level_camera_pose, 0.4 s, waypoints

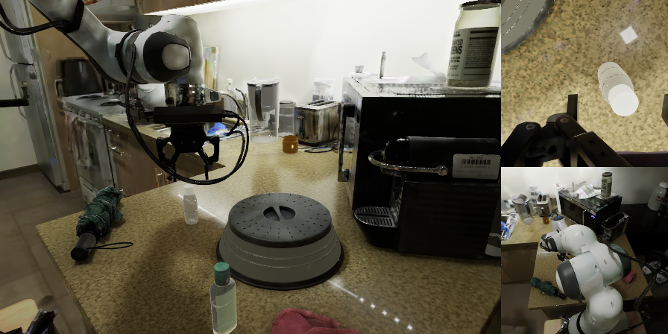R -146 290 728, 0 100 -5, -99 -1 -14, 68. Camera 409, -1 34 94, 100 2 0
R464573432500600495401499486068

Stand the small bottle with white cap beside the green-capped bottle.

R462589433499600499401499483068
